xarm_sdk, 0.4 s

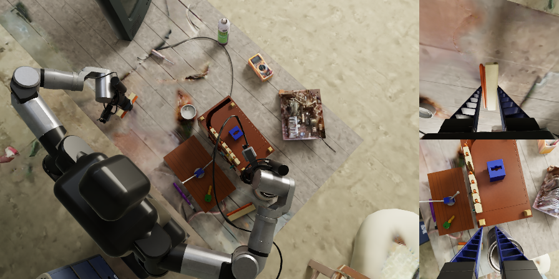R 442 -247 197, 13 39 -91, 95 -31 0, 29. L 271 366 46, 0 -1 -100, -21 98 -1, 35. Camera 210 -256 1451, 15 16 -97, 70 -71 -1
right.set_servo_cartesian([441.7, -247.1, 196.7, 179.9, -24.3, 72.0])
right.set_gripper_position(242)
left.set_servo_cartesian([270.6, 366.2, 46.0, -179.5, -0.2, -167.8])
left.set_gripper_position(290)

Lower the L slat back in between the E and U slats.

right.set_servo_cartesian([435.1, -169.3, 191.2, 179.9, -24.2, 81.6])
right.set_gripper_position(247)
left.set_gripper_position(0)
